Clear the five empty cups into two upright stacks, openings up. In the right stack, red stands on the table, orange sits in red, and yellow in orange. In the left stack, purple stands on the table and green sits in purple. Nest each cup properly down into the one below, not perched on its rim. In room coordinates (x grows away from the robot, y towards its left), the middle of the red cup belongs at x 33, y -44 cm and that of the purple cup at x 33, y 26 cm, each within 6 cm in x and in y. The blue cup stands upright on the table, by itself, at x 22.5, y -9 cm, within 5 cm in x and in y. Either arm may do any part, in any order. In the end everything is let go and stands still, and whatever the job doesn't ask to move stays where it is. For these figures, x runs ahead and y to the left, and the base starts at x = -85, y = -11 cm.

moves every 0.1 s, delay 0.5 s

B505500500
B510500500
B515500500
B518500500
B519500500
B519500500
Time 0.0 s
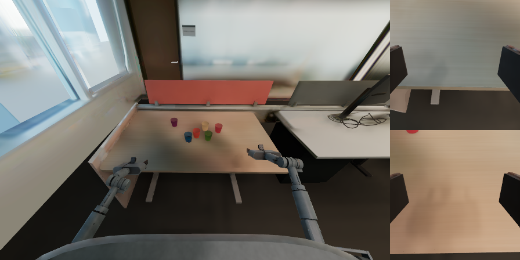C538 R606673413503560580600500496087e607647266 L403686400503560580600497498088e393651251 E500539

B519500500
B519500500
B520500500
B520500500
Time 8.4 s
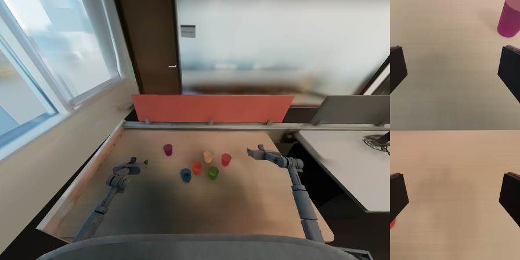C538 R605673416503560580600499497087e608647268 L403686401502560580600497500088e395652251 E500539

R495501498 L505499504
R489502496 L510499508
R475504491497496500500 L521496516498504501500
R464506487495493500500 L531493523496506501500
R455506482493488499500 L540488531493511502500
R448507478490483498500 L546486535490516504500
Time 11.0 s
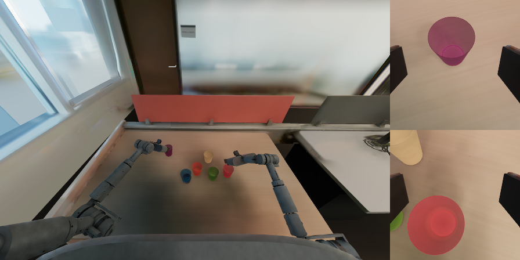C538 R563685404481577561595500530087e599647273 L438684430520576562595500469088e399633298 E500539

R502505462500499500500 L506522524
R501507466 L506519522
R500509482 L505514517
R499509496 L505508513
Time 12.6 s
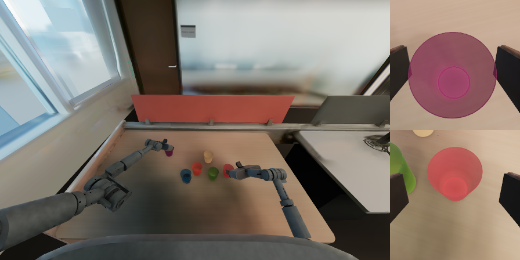C538 R563688385479577561595500532087e602651256 L443698447520576562595501469078e408616316 E500539

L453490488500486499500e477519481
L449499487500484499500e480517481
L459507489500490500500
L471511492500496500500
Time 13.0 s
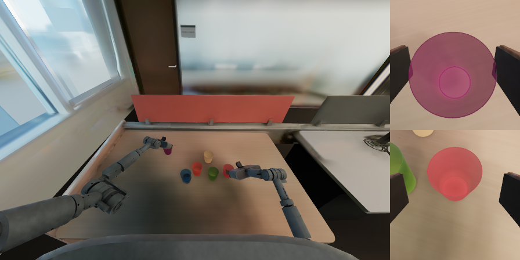C538 R563688385479577561595500532087e602651256 L438690447516576562597501474077e403620312 E500539

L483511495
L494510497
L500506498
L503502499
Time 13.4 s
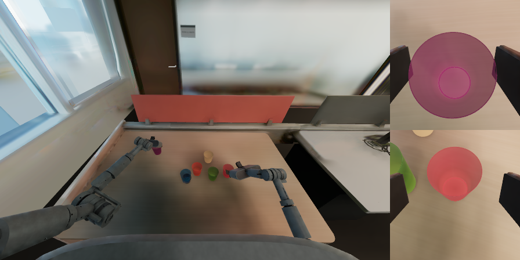C538 R563689385479577561595500532087e602651256 L417689442503576564600501494077e396627306 E500539

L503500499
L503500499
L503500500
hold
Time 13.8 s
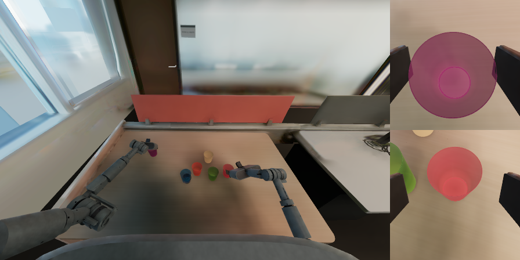C538 R563689385479577561595500532087e602651256 L411692441502576565600501496077e394628303 E500539

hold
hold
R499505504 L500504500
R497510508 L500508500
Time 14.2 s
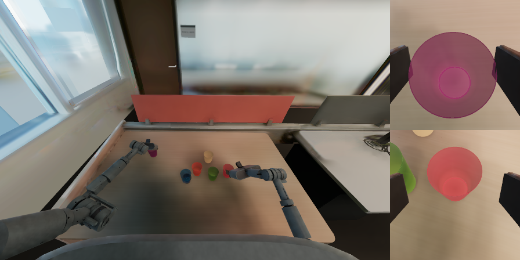C538 R563689385479577561595500532087e602651256 L412693440502576564600501496077e394628303 E500539

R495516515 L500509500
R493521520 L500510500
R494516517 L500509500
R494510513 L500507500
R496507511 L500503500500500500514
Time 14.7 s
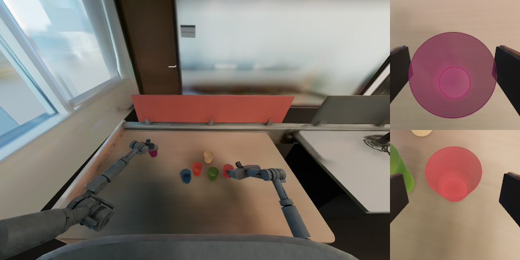C538 R563690386479577561595500532087e602651257 L412693441502576565600500496077e394628303 E500539

R497506510 L500500500500500500512
R498503506500499500495
R499500501500499500495
R500499500500500500493 L500494496
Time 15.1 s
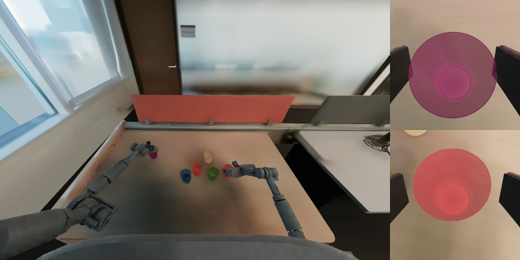C538 R560698394479577561595500532087e599650262 L411698440502577564600500496077e394628303 E500539

R500499500500500500493 L500489492
R500497501500500500493 L508484483
R500494501500500500493 L516480475
R504486507500500500493 L533484470500504500500
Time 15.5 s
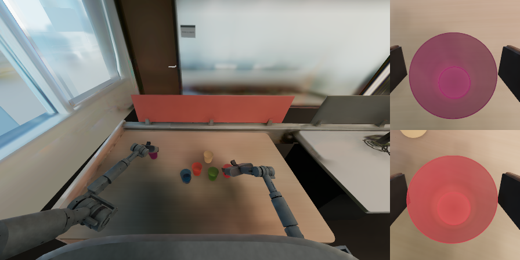C538 R559699397479577560594500533084e598649265 L411699440502577564600500496089e394629303 E500539

R509479514500501500495 L547488467500506500500
R519478528501505500495 L554491467500509500500
R527481540501508500506 L556493467500511499500
R531487546500512500500 L556495468500513499500
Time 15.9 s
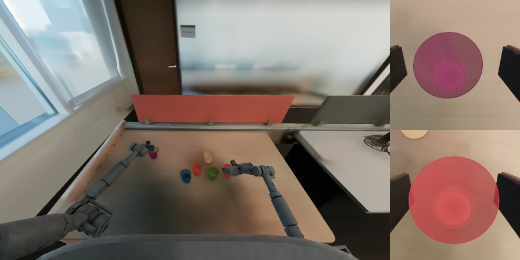C538 R559698397479577560594500533077e598649266 L414691434502576564600501496089e394633297 E500539

R534491550500515500500 L556496469500514500500
R532496549500513500500 L556496469500515500500
R532500548500512500500 L557496470500516500500
R526504539500507500500 L556497471500516500500
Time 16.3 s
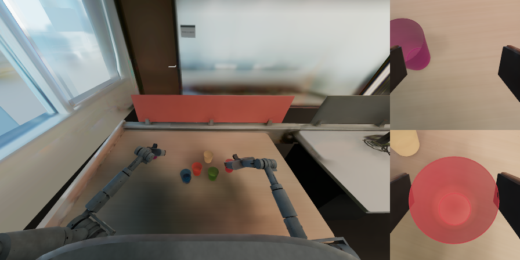C538 R564691405482577561596500529076e598646273 L433687421509576564599501486089e397639290 E500539

R519506530 L557498471500516500500
R512507518 L557499471500514500500
R507507509 L558498472500513500500
R503504504 L559499473500512500500
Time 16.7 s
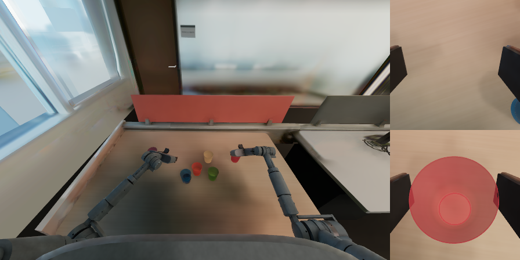C538 R582690429497577564600500506076e597638291 L461685407524576560592501461089e400642285 E500539

L558500474500510500500
L558501476500507500500
L559502477500505499500e525495504
L550504482e521494506
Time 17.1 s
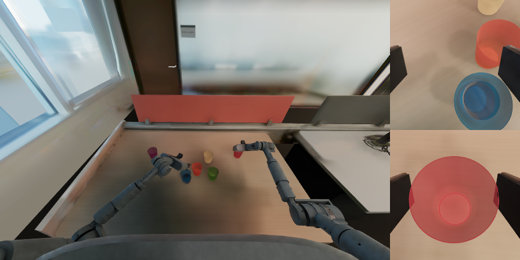C538 R588693438498577564600500504076e597632299 L487684394537576553581501442089e406642284 E500539

L540506489
L526506497
L514506502
L506504502e500496508
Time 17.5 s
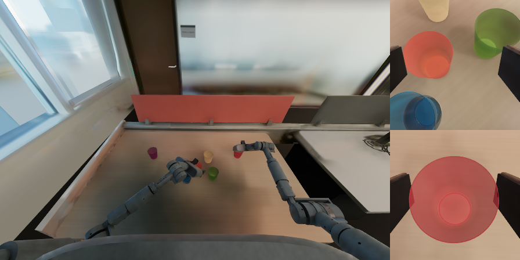C538 R588693438498577564600500504076e597632300 L512685383543577548574500433089e417641285 E500539

Le496497507
hold
hold
hold
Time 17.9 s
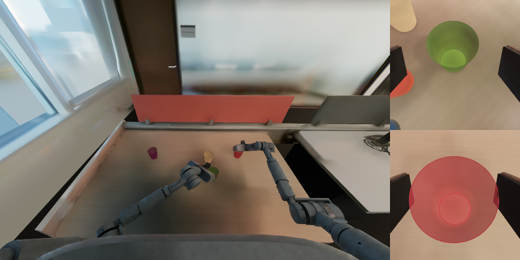C538 R588693438498577564600500504076e597632300 L525688381544576547573500432089e424640286 E500539

L502504503
L505509506
R499504499 L510517511
R499509498 L514521515
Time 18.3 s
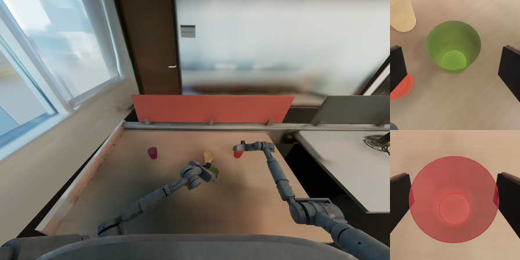C538 R588693438498577564600500504077e597632300 L525688381544576547574500432089e424638288 E500539

R500511498 L512516513e510487516
R500510499 L510510511e507487516
R500509500 L507507510
R500508500 L506506508
R499503500500501500514 L504502504500500500495
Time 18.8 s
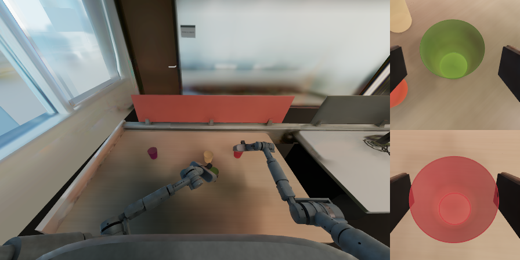C538 R588694438498577564600500504077e597632300 L528694384544576547573500432089e427637290 E500539

R499500500500501500511 L501499501500500501495
L499499500500500500493
L500499500500500500493
R500494496 L500498500501500500493
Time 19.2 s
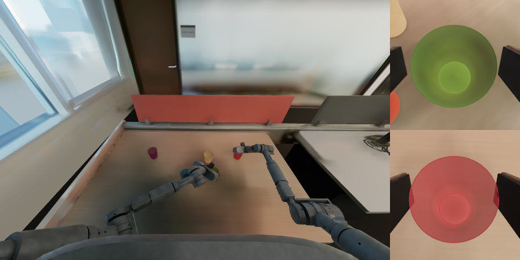C538 R588699438498577564600500504077e597632300 L533699389544576547573500432089e431632295 E500539

R500489491 L500497500501500500493e495498505
R493482482501499500500 L499491500500500500493e494497507
R485478473 L498483502500500500495
R468481466500493500500 L494468504500500500495
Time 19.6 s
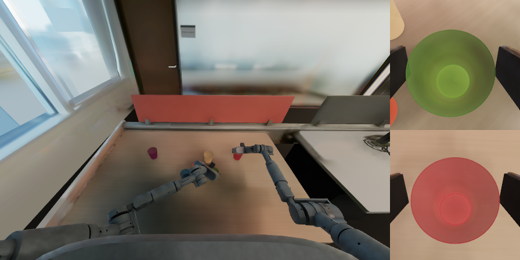C538 R588699437498577564600500503088e597633299 L533699390544576547573500432080e432631296 E500539

R453486462500488500500 L489456505500500500506
R447490462500484500500 L476451511501498500500
R445492463500481500500 L465451516501496500500
R444494465500480500500 L456458520500494500500
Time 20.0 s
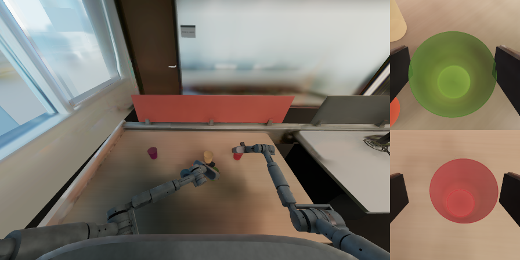C538 R585691430497576565600500504088e597637292 L533695390544576548574500432077e429631298 E500539

R443496465500478500500 L450465523500492500500
R443498466500479500500 L446474524501489500500
R443499468500481500500 L444479525501488500500
R442500470500485501500 L442485525500487500500
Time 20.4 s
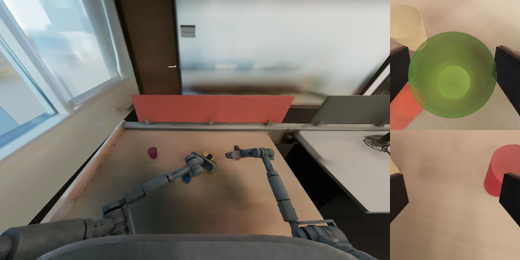C538 R562686414482577562596500528088e595643282 L523675393542577549576501434077e422630301 E500539

R441502472500489501500 L441489526500485500500
R449505479500494500500 L440494525500485500500
R457507487 L440496525500486500500e478498502
R472507496 L440499525500486500500e479497502
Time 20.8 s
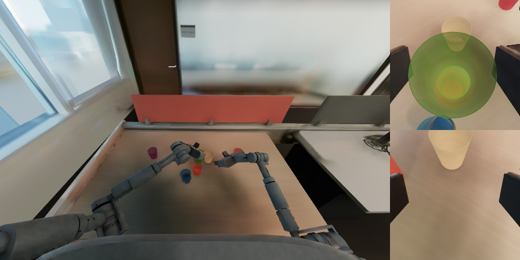C538 R537685399464577553582499557088e592645277 L500663403534577555585501447077e412629304 E500539

R485507502 L440500525500486500500
R494505501 L440504525500487500500
L439506525500488500500
L439508525500490501500
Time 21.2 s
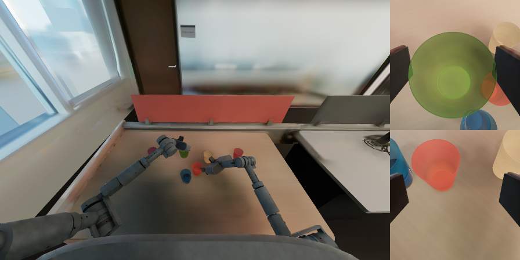C538 R515687390458577549576500565088e586646275 L474660414521577561594500467077e403629304 E500539

L440509525500492501500
L442513524500494500500
L443515523500496500500
L452516518
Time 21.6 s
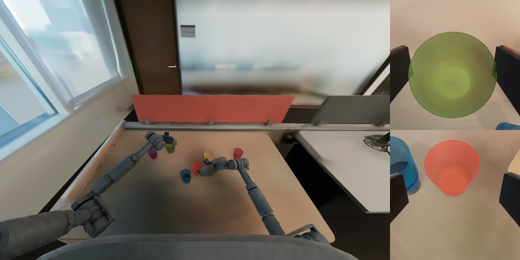C538 R511689390458577548576500565088e582646274 L448661425509576564599500486077e395628305 E500539

L463516514
L478514508e497499500
L489511504
L496506501
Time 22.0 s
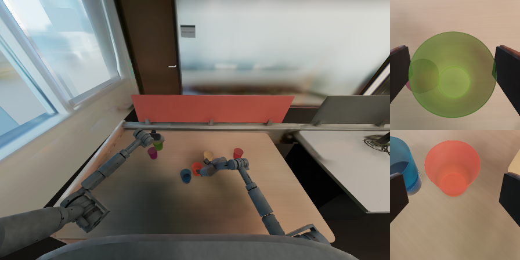C538 R511689390458577548576500565088e582646274 L423667436503576565600500495077e387625306 E500539

hold
hold
hold
R496503505 L500505500
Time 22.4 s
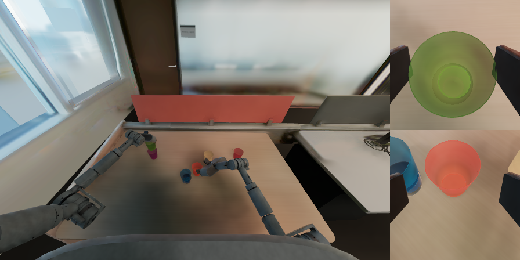C538 R511689390458577548576500565088e582646274 L412673440502576565600500496077e383623306 E500539

R492507509 L499509500
R486514514 L499520499
R482519519 L500529499
R485515515 L500531498
R489510511 L500530499
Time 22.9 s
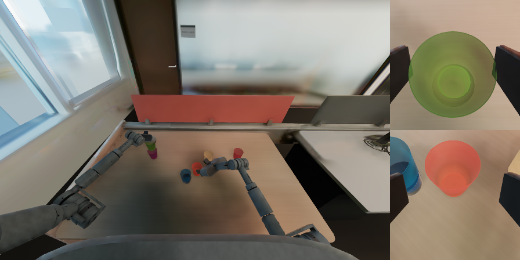C538 R510690391458577548576500565088e581645276 L412674441502576565600500496077e384624306 E500539

R492508509 L500522499
R493506508 L500514499
R496503504500499500495 L500509500
R499500501500499500495e505499505 L500508500
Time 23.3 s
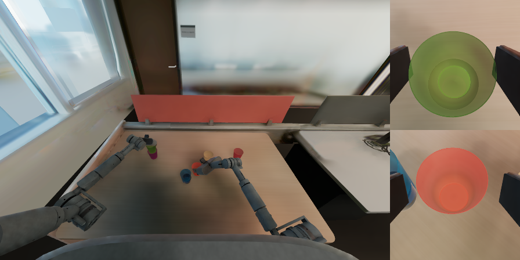C538 R504697397458577549576500565088e577642281 L411684440502576565600501496077e385625305 E500539

R500500500500500500493e506500504 L500504500500500500514
R501499501500500499493 L500500500500500500512
R500497500500500500493
R500495500500500500493
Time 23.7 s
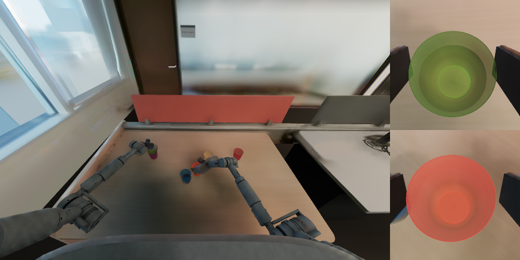C538 R502699400458577548576500565084e575640284 L411692440502576564600501496077e387626304 E500539

R503483502500500500493 L499494496
R505472503500500500495 L499488491
R518461509501502500495 L507482479
R531453515501504500506 L513480468500502500500
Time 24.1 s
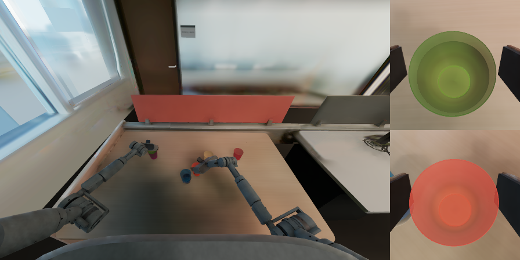C538 R501698401458576549575500566077e576640285 L411694440502577564600501496089e387627304 E500539

R544459521501509500500 L527485459500507500500
R552466524501514500500 L538490452500510500500
R558475526500517499500 L544494449500515500500
R560481527500519500500e516495510 L546497450500518500500
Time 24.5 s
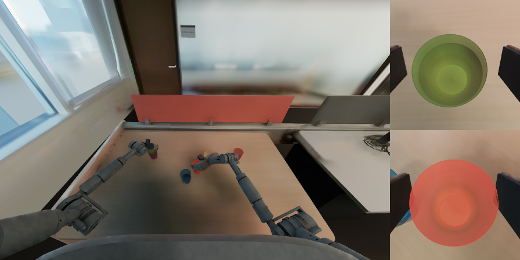C538 R504688401458577548576501565076e578639287 L413688435502576565600500496089e385629300 E500539

R560486527500520500500 L546499451500519500500e491511475
R561490527500520499500 L546500452500520500500e492509479
R561494527501519500500 L548502452500518499500
R562497527501518500500 L548503453500517500500
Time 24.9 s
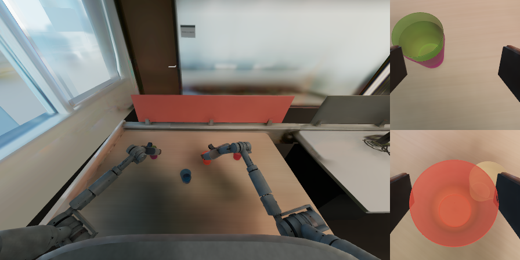C538 R526673411468577556587500549076e584638290 L428682416512576564598501480089e380636289 E500539

R562501526500514500500 L549505455499514500500
R560503526500510500500 L550506458499510500500
R553506523500506499500 L545508468500506500500
R545508520 L539510477
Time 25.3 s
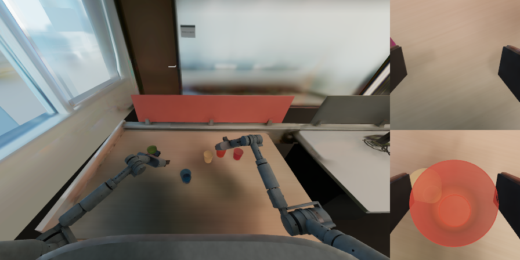C538 R553669423486577563598500520076e590635295 L449682396530576558588501453089e377640280 E500539

R529508512 L525509490
R517507506 L514508500
R506504503 L505504502
hold
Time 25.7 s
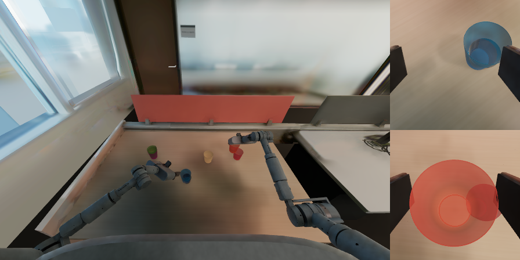C538 R576670433497577564600500505076e595633299 L467684380538576552580501440089e379643276 E500539

hold
hold
hold
hold
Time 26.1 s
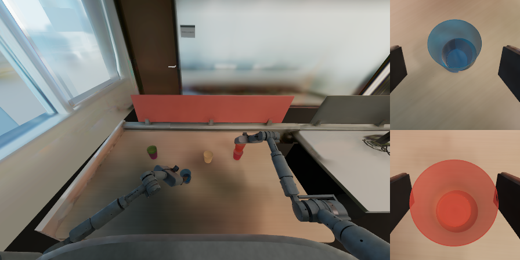C538 R587674438498577564600500504076e600630302 L476689376539577551579501439089e386646273 E500539

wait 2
R500505500
R500509501
R500520500
R500529500
R500531499
R500530499
R499522500
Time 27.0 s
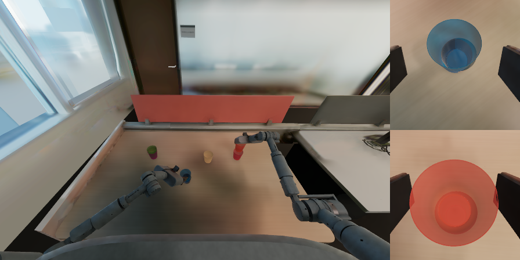C538 R587675438498576565600500504076e601630302 L476688376539577551579501439089e386646274 E500539

R500515499
R500510499
R500508500
R499504500500500500514
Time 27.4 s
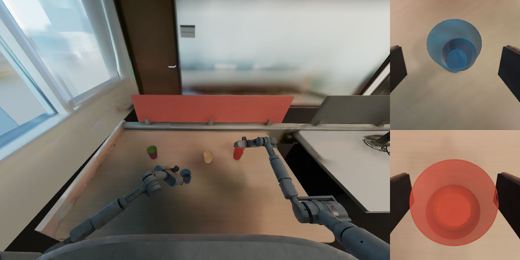C538 R588687439498576565600499503076e600631301 L476688376539577551579501439089e386646274 E500539

R499501500500500500511
hold
hold
R500493495
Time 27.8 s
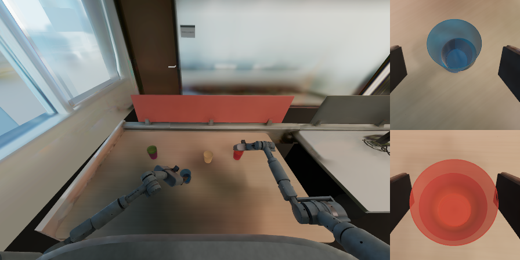C538 R588693438498576565600499503076e600631300 L476688376539577551579501439089e386646274 E500539

R500488491
R492482483500499500500
R484477475
R464482473500492500500
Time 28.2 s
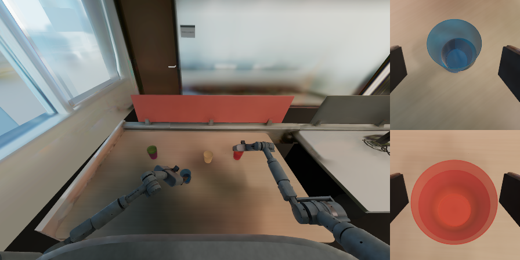C538 R588693438498576564600500503088e600632300 L476688376539577551579501439089e386646274 E500539

R446489471500486500500
R439495472500483501500
R437498476500481501500
R437503479500483500500
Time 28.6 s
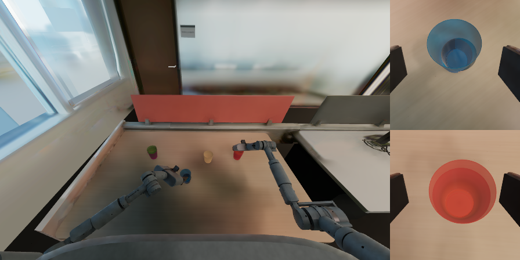C538 R585685431498576564600500504088e599635295 L476688376539577551579501439089e386646274 E500539

R435506482500484500500
R444510490500490500500
R455512498500497500500
R471510502
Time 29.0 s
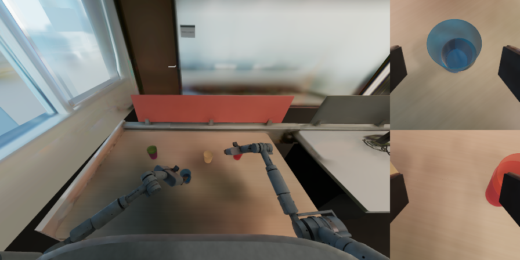C538 R559682420481577561596500529088e596639289 L476688376539577551579501439089e386646274 E500539

R485508506
R495504505
hold
hold
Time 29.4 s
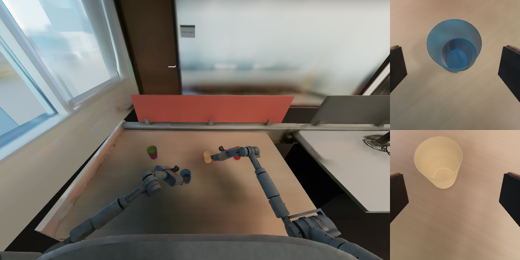C538 R535687415472577558590500544088e589640288 L476688376539577551579501439089e386646274 E500539

hold
R498503505 L503505503
R495506511 L506510507
R491513519 L511516513
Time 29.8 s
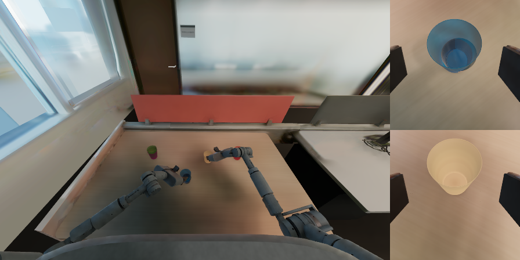C538 R532689416472577557590500544088e585638290 L476688376539577551579501439089e387646274 E500539

R488519525 L514521517
R490515520 L512516515
R492510514 L509511511
R494508511 L507507509
R495506510 L506506508
